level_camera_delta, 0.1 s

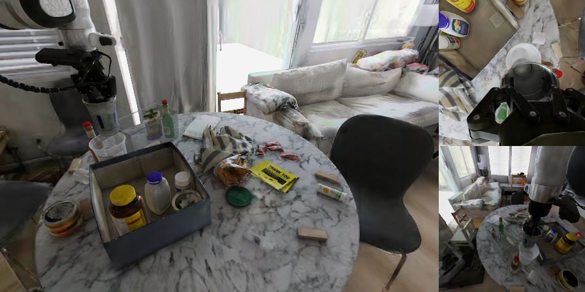R -375 287 638, 1 100 -3, -96 2 27, 56. Camera 551, 0 57 82, 100 0 0

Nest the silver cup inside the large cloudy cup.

R489502486503499501532
